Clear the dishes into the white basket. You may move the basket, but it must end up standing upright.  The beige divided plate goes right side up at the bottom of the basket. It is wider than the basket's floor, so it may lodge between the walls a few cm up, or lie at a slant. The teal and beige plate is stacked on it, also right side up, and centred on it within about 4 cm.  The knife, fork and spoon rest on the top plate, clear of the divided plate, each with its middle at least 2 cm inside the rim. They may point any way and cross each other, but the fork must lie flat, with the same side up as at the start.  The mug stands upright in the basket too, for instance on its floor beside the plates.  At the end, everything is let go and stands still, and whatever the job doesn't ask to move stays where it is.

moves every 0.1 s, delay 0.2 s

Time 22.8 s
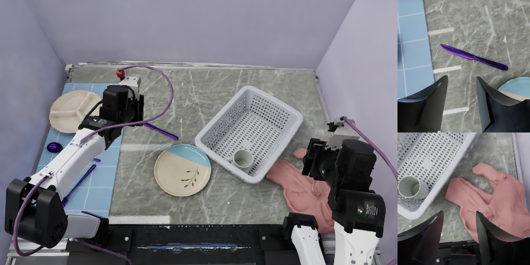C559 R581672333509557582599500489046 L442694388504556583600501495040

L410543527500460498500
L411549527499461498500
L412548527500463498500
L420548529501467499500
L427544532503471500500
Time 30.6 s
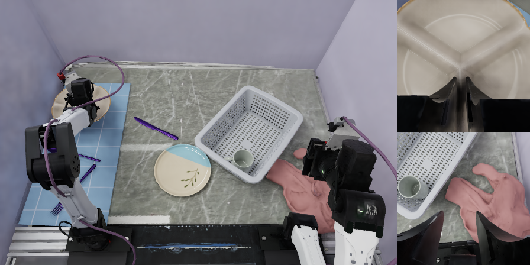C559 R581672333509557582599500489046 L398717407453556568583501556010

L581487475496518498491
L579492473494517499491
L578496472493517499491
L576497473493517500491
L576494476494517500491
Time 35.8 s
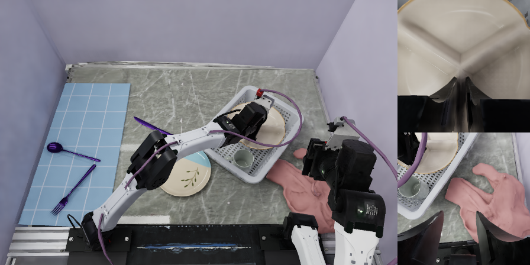C559 R581672333509557582599500489046 L556719388553557563579495438010

L495524498498500503491
L494523497497500503491
L494523497497500503491
L494523498497500503526
L494523498497500503526
L494523497497500503523
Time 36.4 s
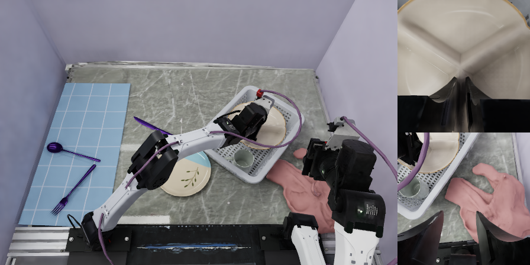C559 R581672333509557582599500489046 L556720388553556563579495438011

L488531493494500507500
L485534491493500509500
L487527492494500508500
L489521494495500507500
L485519492493500509500
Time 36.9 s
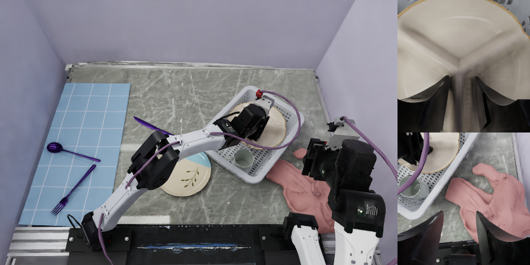C559 R581672333509557582599500489046 L557720389555553565578494438035

L482518489492499512500
L482501490492499511500
L483484491493499510500
L487470492495500508500
L493457496497500504500
L499452500500500499500
L505450503503500495500
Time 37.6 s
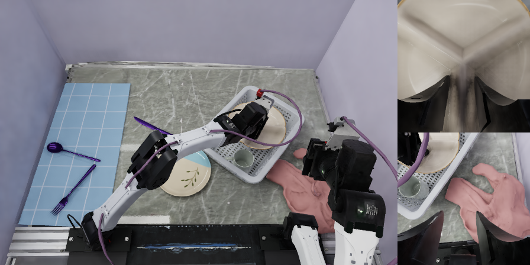C559 R581672333509557582599500489046 L553720387549563560579498438035

L504463503503500495500
L503471502503500496500
L504470503503500495500
L506468504504499495500
L506468504504499494500
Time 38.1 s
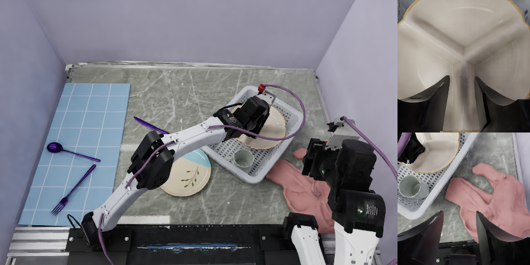C559 R581672333509557582599500489046 L553715386549564560579498438035

L507468504504499494500
L506473504504500495500
L503480502503500496500
L502486501502500497500
L500491500
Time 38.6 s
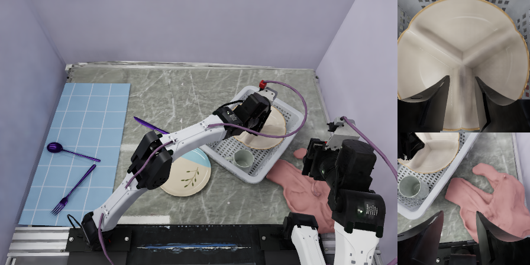C559 R581672333509557582599500489046 L555709387551561561579496438035

L500491500
L500491500
L500492500
L500494500
hold
L499505500
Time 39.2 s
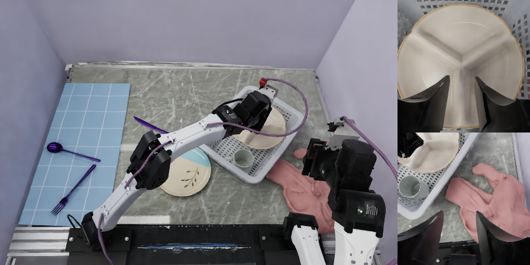C559 R581672333509557582599500489046 L555706388552558562578496438035

L499509499
L499510499
L499508499
L499507500
L499506500
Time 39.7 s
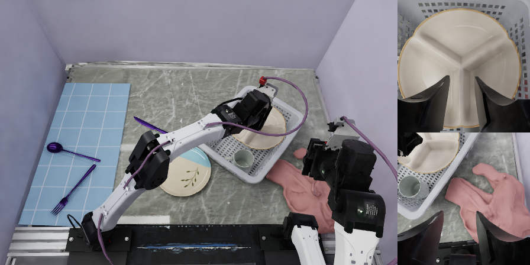C559 R581672333509557582599500489046 L555706388553558562578495438035

L500504500
L500503500
L500503500
L500503500
L494505494494501501485
L487507488489503501485
L467502484482504501489
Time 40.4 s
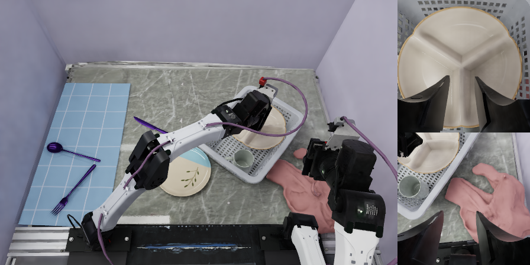C559 R581672333509557582599500489046 L555706387552558562578496438031

L448495481476504501500
L428480482472504499500
L419468483471503496500
L414474479469505495500
L414486473467507495500
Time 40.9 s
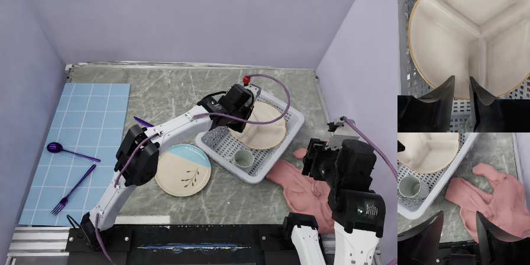C559 R581672333509557582599500489046 L535707386551573545578482440020

L415505466465511496500
L416516462464514496500
L418525460465516495500
L420526460467517493500
L425530460469518490500
